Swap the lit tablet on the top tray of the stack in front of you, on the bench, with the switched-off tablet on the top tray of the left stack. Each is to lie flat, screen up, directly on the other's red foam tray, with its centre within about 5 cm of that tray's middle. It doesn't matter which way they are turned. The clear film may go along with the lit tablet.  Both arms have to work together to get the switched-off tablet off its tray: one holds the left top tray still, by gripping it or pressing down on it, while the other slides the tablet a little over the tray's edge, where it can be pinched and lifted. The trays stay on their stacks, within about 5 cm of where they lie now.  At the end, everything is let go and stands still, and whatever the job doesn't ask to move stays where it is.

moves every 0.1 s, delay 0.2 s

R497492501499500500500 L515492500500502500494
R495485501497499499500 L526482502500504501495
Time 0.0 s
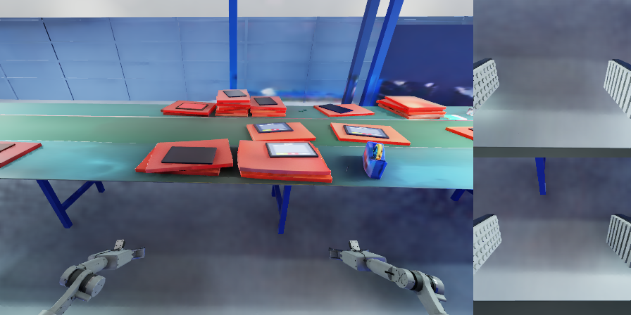C530 R608689387500567574600501499082e609635252 L393691389503568573600497499083e388634255 E500530

R492476504496499499500 L540475503500505501493
R489471505495500499500 L548469503500506502500e496498515
R488466506495500499500e504497526 L552468503499507502492e491497520
R487464506495499500500e509495530 L551468504500508502495
R488464507495499499500 L551467505500507501493
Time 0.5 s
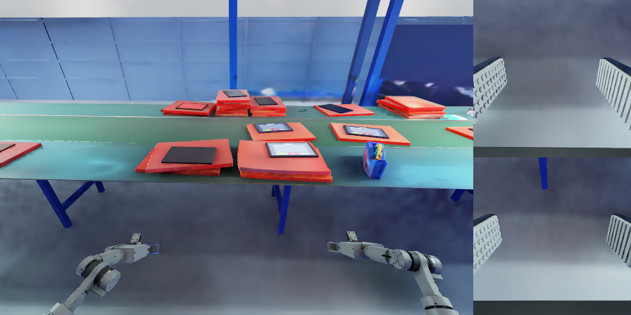C530 R602678388499574567600502499082e607634262 L417680388509571570600497490072e391634261 E500530

R488464507495499499500 L552467504500506501500e505495530
R487463507495499499500 L553467504500507501492e502493534
R488463507495500499500 L551468504500508503495
R487463507495499499500 L552466505501506502493
R488463507495499499500e500482542 L553466504501506501500e513487539
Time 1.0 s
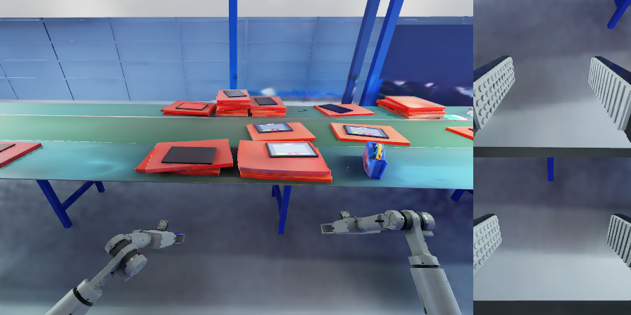C530 R595662390499581559600501501082e607630279 L443666388515573567598498480061e396632274 E500530

R488463507495500499500e500479543 L553467504500507501492e509483544
R488463507495499499500 L551466506501508502495
R488463507495499499500 L551465506500507501493
R488464506494500499500 L553467504500506500500e523476540
R487464506494500500500 L553466505501506500492e520472541
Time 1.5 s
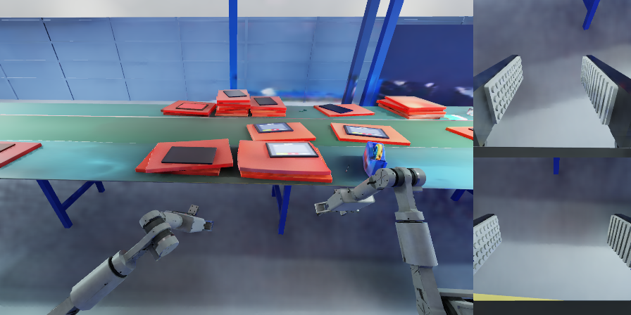C530 R588642393498587550600501502082e604620301 L472649388522574563595499468050e407625292 E500530

R487463507495499500500 L551466505501507502495
R488464507495499499500 L552466505500507501493
R488464506495500499500 L554466504500507501500e529463533
R489466505495500499500 L553466504500506501493e527458534
R489467506495500499500 L552464505501507501495
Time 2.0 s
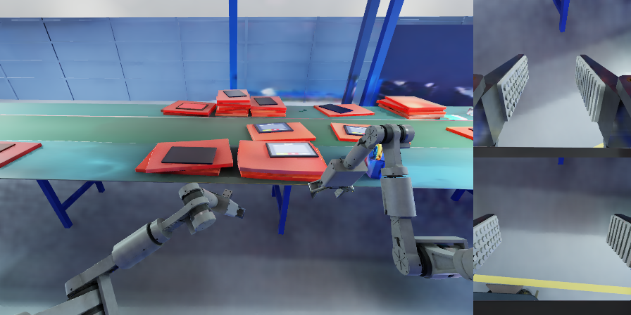C530 R580624396498592539600501504082e599604320 L502634387529576558590498457040e424611309 E500530

R492474504496500500500 L543470505501506501494
R494479503497500500500 L535475504501504500500
R498489502 L518485504e506478513
R501497500 L504493503e496488511
R503500499 L497496505
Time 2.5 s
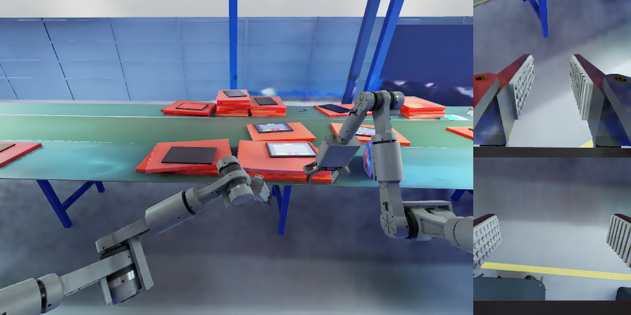C530 R575611398498595531600501504082e594589331 L525621387534577554586498449032e437594319 E500530

R503501500 L498498504
R502501500 L498498503
R502500499 L498497503
R502500499 L499498502
hold
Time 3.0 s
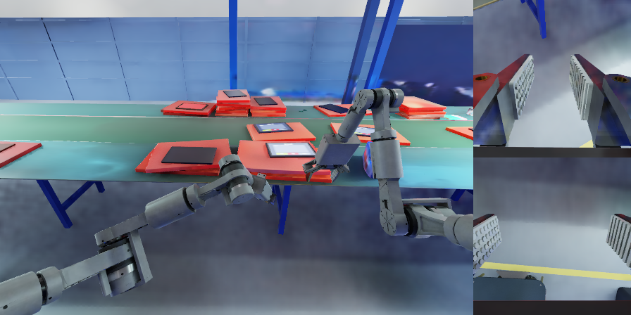C530 R575610399498595531600501504082e593587331 L525621388534577554586499448032e437591321 E500530

hold
R500493500e500494499 L500493500e501492501
R500486500e500487499 L500486500e501485501
R500483500e501483498 L500483501e501481498
R500482500e501482498 L500482500e501479498
R500482500e500483499 L500482500e501480500
R500483500e500484499 L500482500e501481500
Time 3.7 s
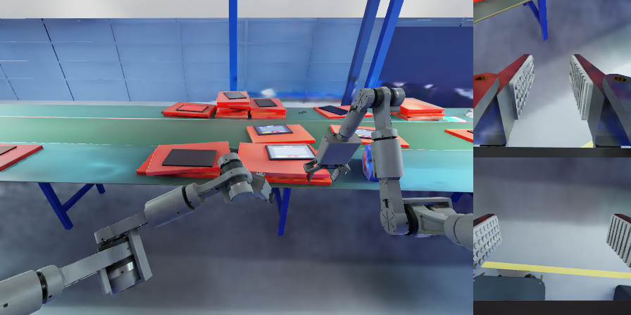C530 R577608400498595531600501505082e596587334 L526618390533577555587499450032e439590322 E500530

R500484500e500484497 L501483500e501481498
R500482500e500482498 L500482500e500480498
R500482500e500483499 L499483500e500481500
R501484500e501484497 L501483500e501481498
R500482499e501482497 L500482500e501479498
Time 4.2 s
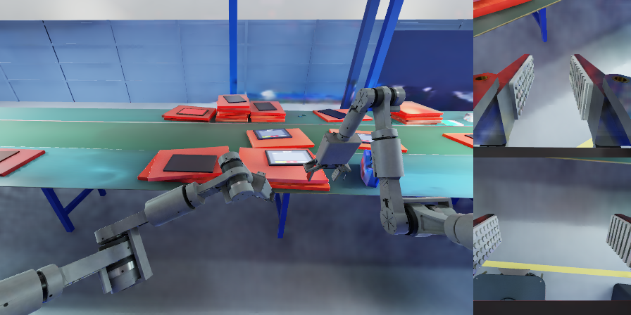C530 R575608400498595530600501505082e594586334 L525618390533577555587499450032e438589322 E500530

R500483499e501483498 L499482500e500481499
R500489500e500489499 L500489500e501488500
R499496500e500496498 L501496500e501494498
Re500498497 Le500496497
Re500498497 Le500496497
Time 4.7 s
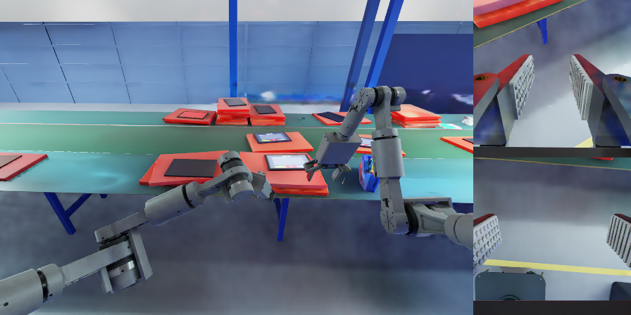C530 R576612397498595531600500504082e594591331 L525622387534577555586499449032e437594321 E500530

Re500498497 Le500496497
Re500498497 Le500496497
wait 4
B505500501
B510501500
B515501500
B517501500
B518502499
B517502499
B517502500
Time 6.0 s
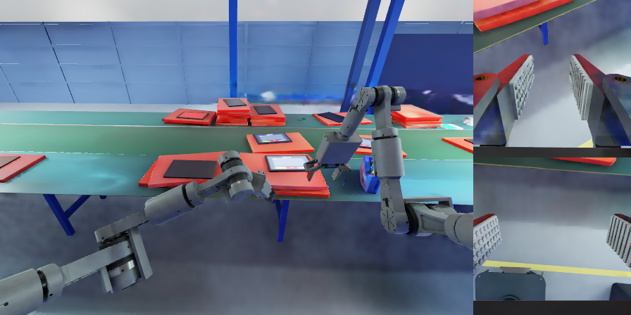C530 R575610399498595531600501504082e594588333 L524620389533577555586499449032e437592322 E500530

B518502500
B518502499
B518502499
B518502500
B517502500
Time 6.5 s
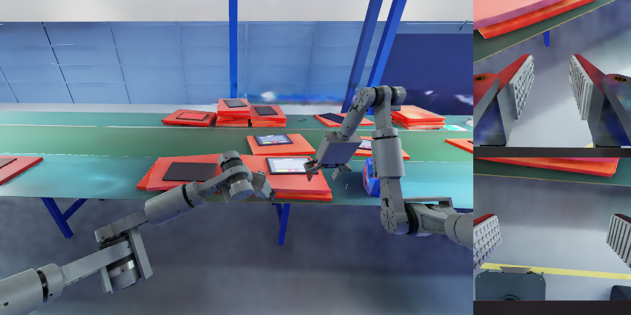C530 R571608395498595531600501503082e589586329 L521618385534577555586499448032e432590319 E500530

B517502499
B517502499
B518502499
B518502500
B518503500
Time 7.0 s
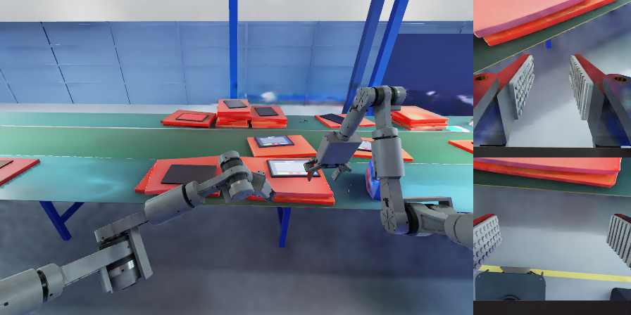C530 R574610395498595531600501504082e593588329 L523619385533577555586499449032e436591318 E500530

B518503499
B517502499
B517502499
B517502500
B518502500
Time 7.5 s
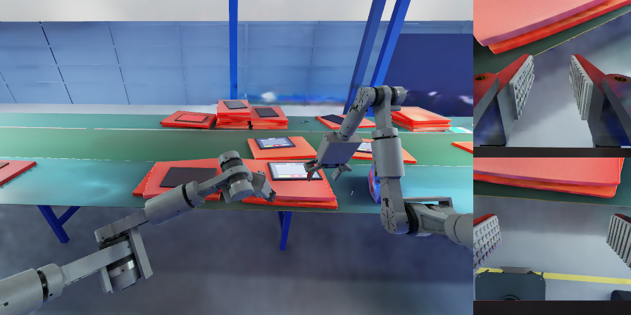C529 R574607403498595531600501504082e593586336 L524617393533577555586499449032e436589326 E500530

B518502499
B518502499
B518502499
B518502499
B518502500
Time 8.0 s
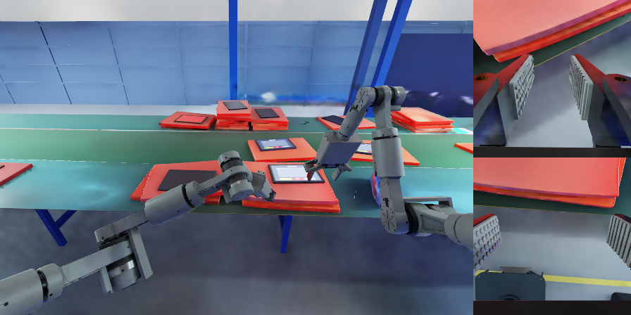C530 R575611396498595531600501504082e594590330 L525621386533577555586499449032e437593320 E500530

B517502500
B517502499
B517502499
B517502499
B518502499
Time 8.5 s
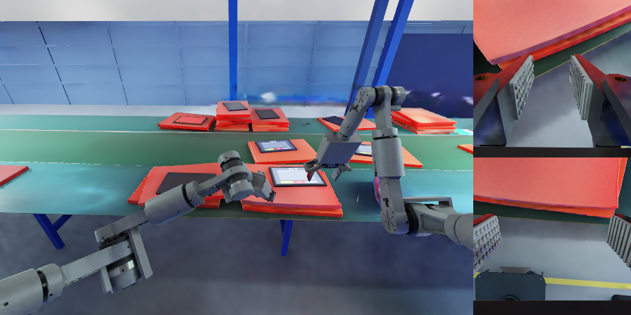C529 R572607403498595531600501506082e592586337 L521617392532577556587499451032e435589323 E500530

B518503499
B518503499
B518502499
B518502500
B518502500
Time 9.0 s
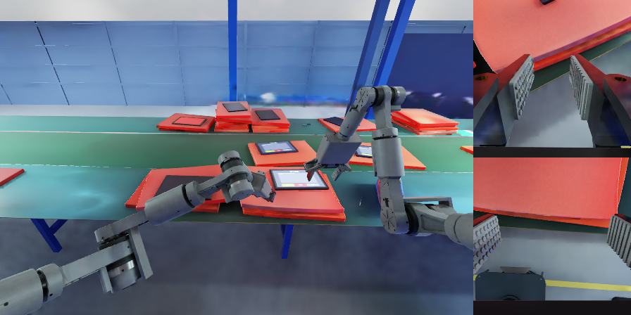C530 R579608398498595531600501503082e597586331 L528617388534577555586499448032e440589322 E500530

B517502499
B517502499
B517502500
B517502500
B518502499
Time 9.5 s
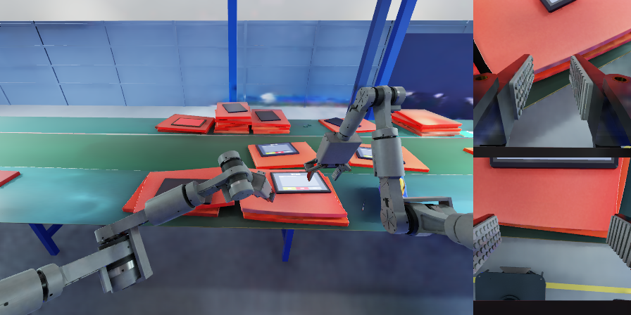C530 R576611400498595531600501504082e594589334 L525621390533577555586499449032e437592323 E500530

B518502499
B518502499
B518502499
B517502499
B517502499
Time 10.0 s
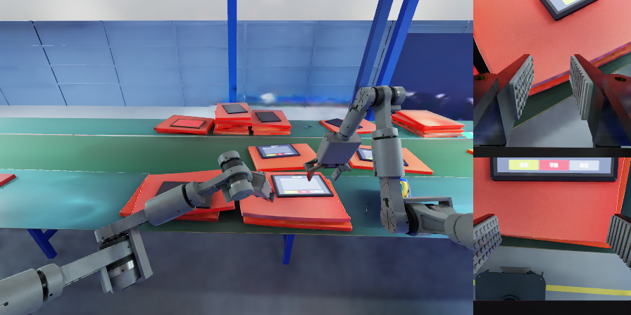C530 R576609399498595531600501504082e595588333 L525619389533577555586499449032e437591322 E500530

B517502500
B518503500
B518503499
B518502499
B518502500
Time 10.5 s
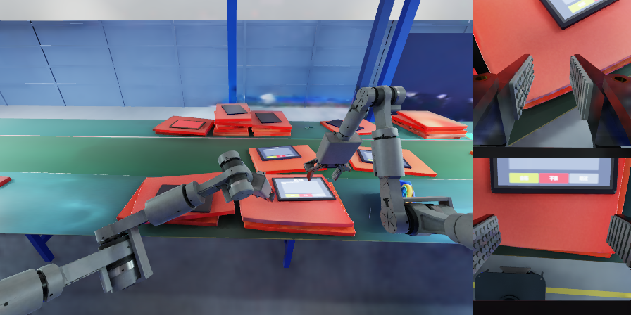C530 R572607401498595531600501504082e591586334 L522617391533577555586499449032e434589324 E500530

B518502499
B518502499
B517502499
B517502499
B517502500
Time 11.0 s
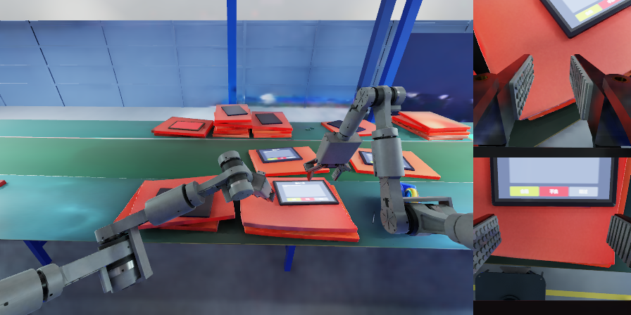C530 R570612400498595531600501504082e588590334 L519621390533577555586499449032e431593323 E500530

B518502500
B518502499
B518502499
B518502499
B517502499
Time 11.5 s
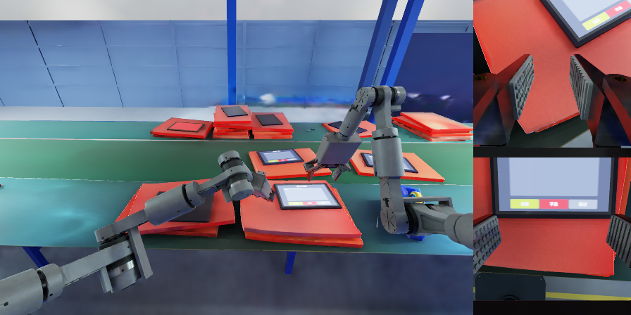C531 R574611397498595531600501505082e592589331 L523620387533577555586499449032e435592320 E500530

B517502499
B517503499
B518503500
B518502500
B518502499
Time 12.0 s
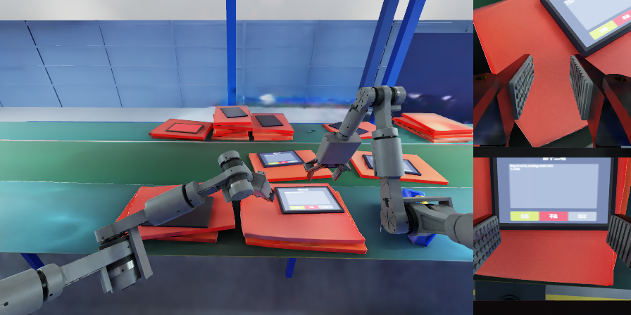C530 R575610401498595531600501505082e594589335 L524620391533577555587499450032e437592323 E500530

B518502499
B517502500
B517502500
B517502499
B518502499
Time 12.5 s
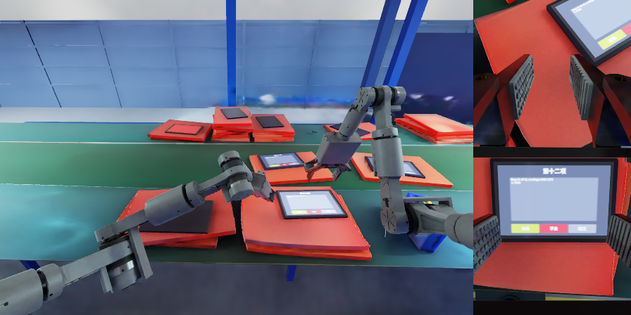C530 R574610399498595531600501504082e592589333 L523620389534577555586499449032e435592323 E500530

B518502499
B518502499
B518502500
B517502499
B517502499
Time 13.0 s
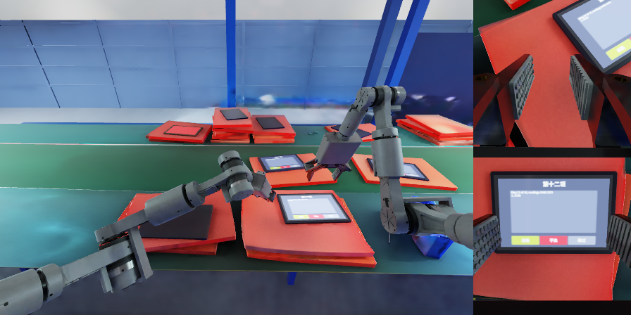C530 R574611406498595531600501505082e593590340 L523621395533577555586499450032e436593328 E500530

B517502499
B518502500
B518503500
B513502499
B508502500
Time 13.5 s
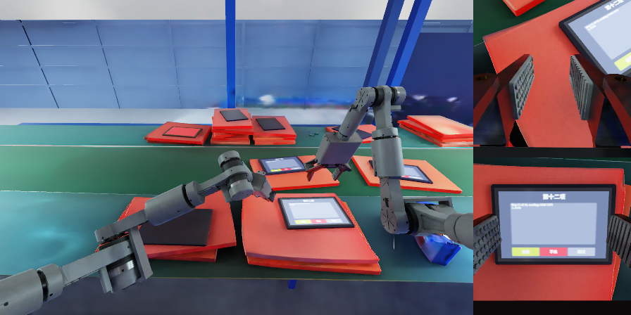C530 R573607401498595531600501505082e592585334 L523617390533577555586499449032e435589323 E500530

hold
hold
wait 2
R502514511499500500494 L507514503500503501500
R503529521498500500494 L513528507500506501500
R504542527496500499490 L516540509499507500500e494501502
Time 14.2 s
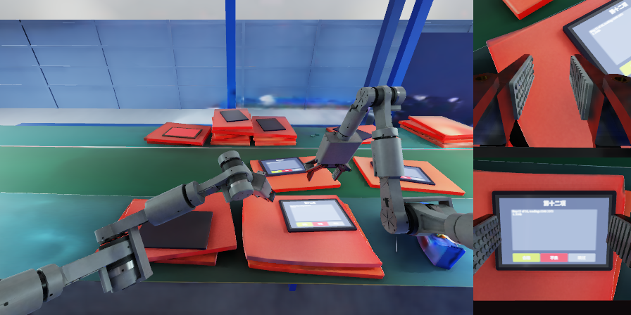C530 R573614396498595531600501503082e591592328 L523624385535576554585499447032e434596319 E500530

R505550533494499499495 L519547510499508500500e495498503
R504551531494499500493 L512542510500506502500
R504548529495500500495 L508535507500503501500
R503541521496500500500 L505519503
R502534514 L501506499e494491508
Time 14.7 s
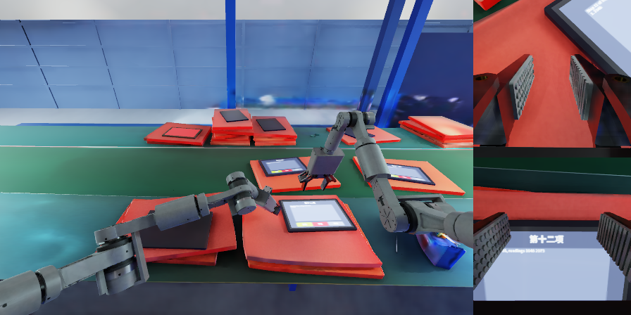C530 R576639412499597523600500504069e590591328 L532645390541577549578499437032e433596319 E500530

R501518506 Le493490509
R500503500 L498498503
hold
hold
hold
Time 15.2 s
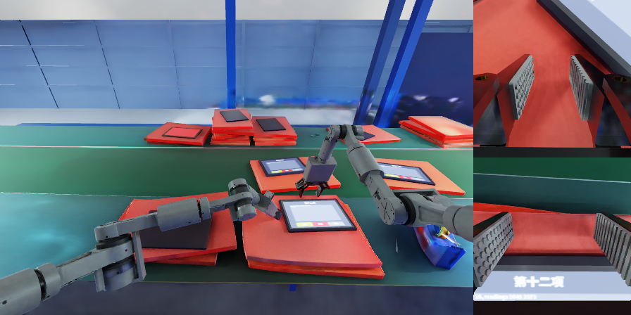C530 R576651417499598521600500504066e589587330 L533648390541577549577499436032e433595320 E500530

hold
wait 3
L499502500
L499506500
L500506500
L500507500e495493506
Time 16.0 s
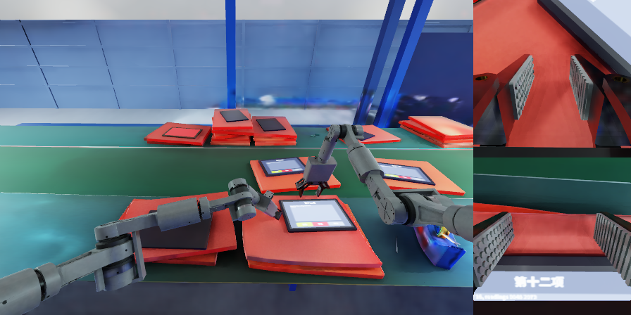C530 R576651417499598521600500504066e589587330 L533649390541577549577499436032e432595320 E500530

L500507500e494490508
L498504501
L499501500
hold
L500500499
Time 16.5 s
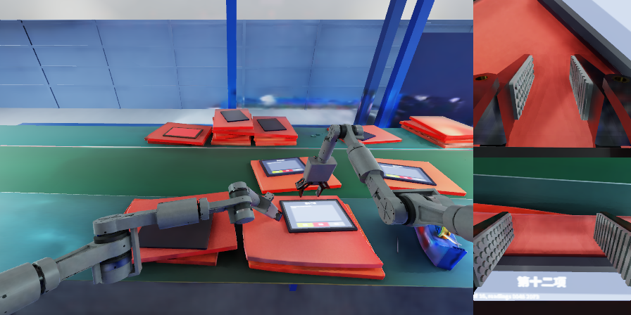C530 R576651417499598521600500504066e589587330 L533650390542576549577499436032e431593322 E500530

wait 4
R502502499
R502504498500501500500
R501503499 L500501500
R501504498
R502505498
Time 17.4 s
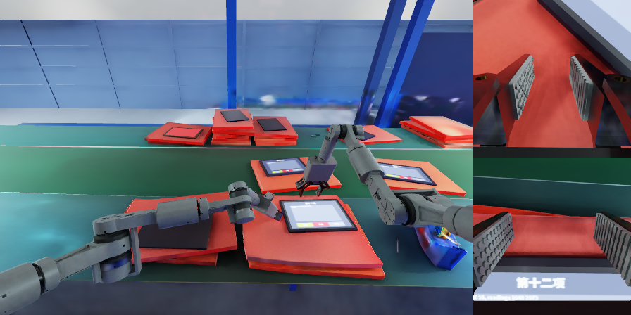C530 R577651418499598522600500503066e589588330 L533650390542576549577499436032e431593322 E500530

R502504498
R501503499 L500500500
R501504500
R501504500
R500500500 L500501499
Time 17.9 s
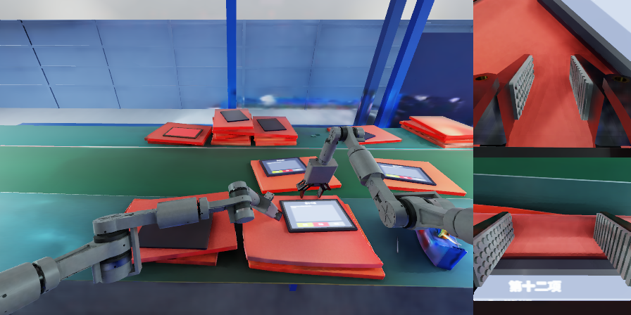C530 R578653417499598522600500503066e590589329 L533650390542577549577499436032e431593322 E500530

R500500500 L499502500
L500502500
hold
hold
R500499494498500500500
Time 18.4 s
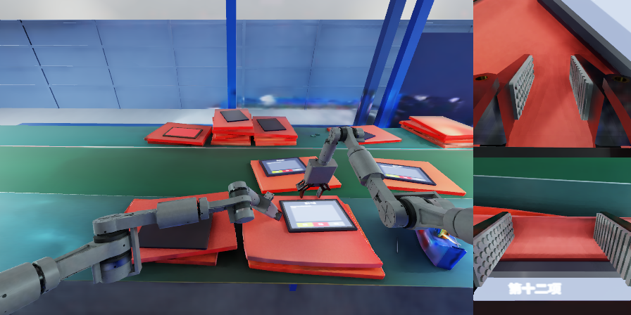C530 R578653418499598522600500503066e590589329 L533650390542577549577499436032e431593322 E500530

R500498488496500500500
R501499477492502500500
R501500468489503500500
R501499465493503500500
R500500466497504500500
R500503465499504500500
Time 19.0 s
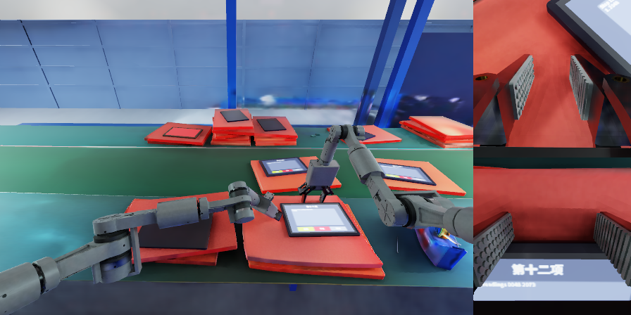C530 R577652404499600509600501499066e590592328 L533650390542576549577499436032e431593322 E500530

R499502464500503500500
R499502464500503500500
R499502464500504500500
R498502465499504500500
R497502466499503500500
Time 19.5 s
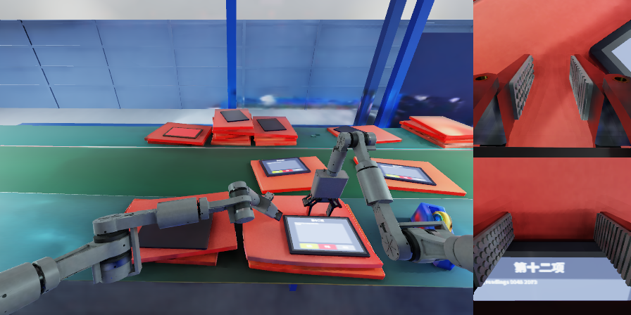C530 R577652388500600509600501493066e591605319 L533650390542576549577499436032e431593322 E500530

R498502477
R499502486 L499502499
R500497494
R501493500
R501483501 L500502500
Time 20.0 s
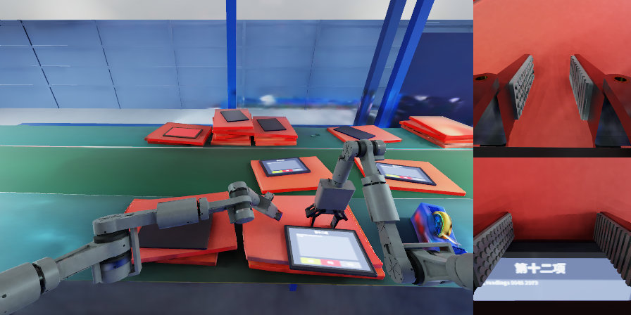C530 R575652375500600509599501489066e591613313 L533650390542576549577499436032e431593322 E500530

R500474498 L500502500
R500483500
R501496501
hold
hold
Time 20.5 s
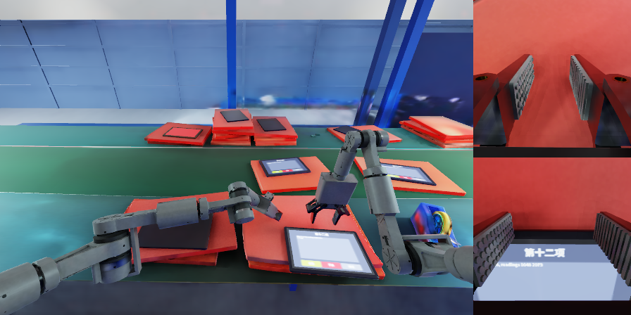C530 R574645374500600508600501490066e590609316 L533650390542576549577499436032e431593322 E500530

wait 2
R489490504503499500500 L499490499
R477480507505496501500 L497479500
R463474511507492502494 L482468502497496501500
R453471514510490503494 L467460505494493502500e482471522
R447481515512489504490 L454466507491490503509e477470522
R444492516512488504495 L444475509490488504509
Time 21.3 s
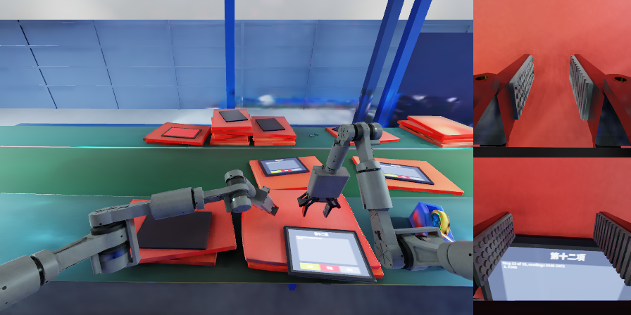C530 R564637378498599515600503498063e585607317 L527642390538580547580498440032e428589325 E500530

R442498515512487503492 L441489509489487504513
R443501515512487503495 L438499509488486504508
R443502515512487504492e494505493 L437503508488485504512
R443502514512487504500e499503496 L437503508488485504509
R445503514512487503492 L438503508487486504512
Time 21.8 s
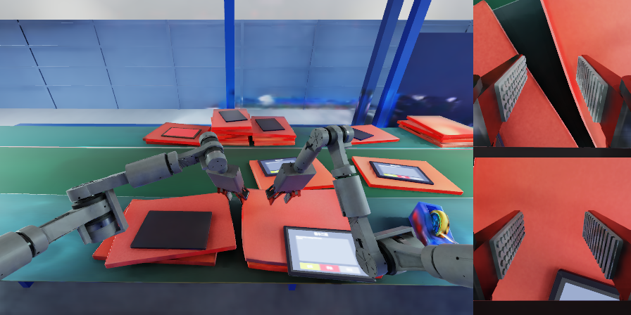C530 R532632389484591538597507523049e574608314 L495635394520591535592495461045e416579334 E500530

R444503514512487503495 L438503508487486504508
R443503514512487503492 L439505507489486505511
R444503514512488503495e501496503 L441507507489487504508
R447507513510489503493e503494506 L452515506492491503508
R452511513509490502500 L461522505496494502505e489512497
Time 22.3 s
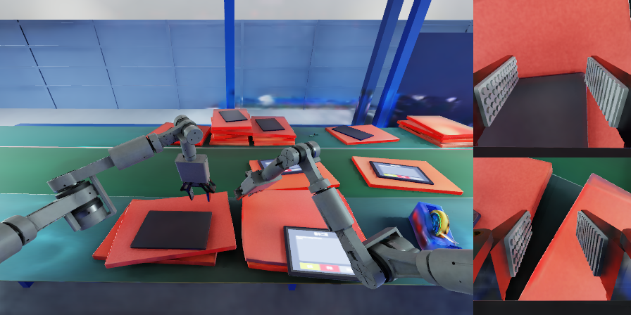C530 R501634398467578553588504548037e570609311 L461638398504599516599498489059e407575336 E500530

R461517510506494501500 L471527502498497501500e488518495
R468524506502497500500e493492504 L479529501
R475524506e496489507 L488517501
R480523505 L496505499
R490514503
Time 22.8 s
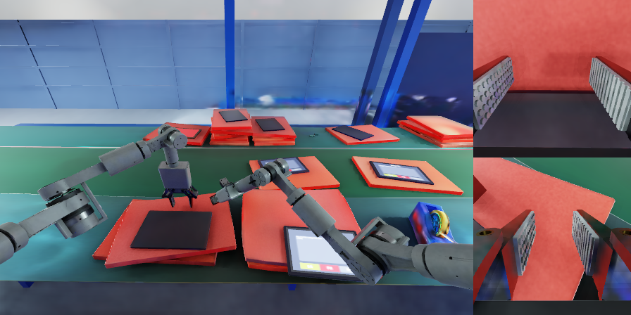C530 R478643404458571557581500559032e567607312 L444649401500600510600500497064e401579335 E500530

R496503499
hold
hold
hold
hold
